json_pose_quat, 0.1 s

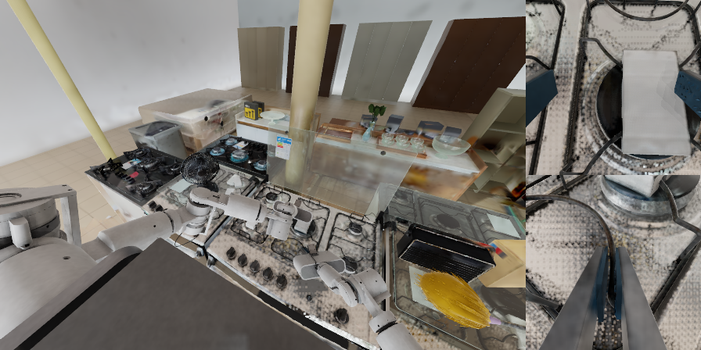R 507 70 34, 60 48 -64, 62 -78 0, 5. L 643 158 89, 65 2 -76, 2 -100 -1, 94. Base. Head 28 38. Camera 49 25 770, 70 38 -60, 48 -88 0
{"right": {"position": [0.507, 0.070, 0.034], "rotation": [0.139, -0.856, -0.298, -0.399], "gripper": 0.005}, "left": {"position": [0.643, 0.158, 0.089], "rotation": [0.006, -0.937, -0.008, -0.349], "gripper": 0.094}, "base": [0.000, 0.000, 0.000], "head": [0.488, 0.660]}

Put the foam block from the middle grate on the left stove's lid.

{"right": {"gripper": 0.000}, "left": {"position": [0.633, 0.124, 0.092], "rotation": [-0.002, -0.940, 0.004, -0.342]}, "head": [0.486, 0.660]}
